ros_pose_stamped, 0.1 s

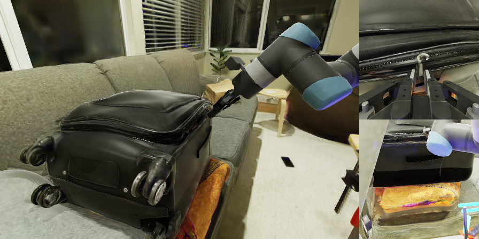R 750 -196 354, 68 4 -73, -7 -99 -13, 14. Camera 590 325 570, 43 -80 -40, -89 -46 -3
pose: {position: {x: 0.7498, y: -0.1964, z: 0.3540}, orientation: {x: -0.929, y: 0.057, z: -0.363, w: 0.046}}
gripper: {position: 0.0145}

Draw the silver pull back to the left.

pose: {position: {x: 0.7452, y: -0.1596, z: 0.3587}, orientation: {x: -0.929, y: 0.043, z: -0.365, w: 0.043}}
gripper: {position: 0.0000}
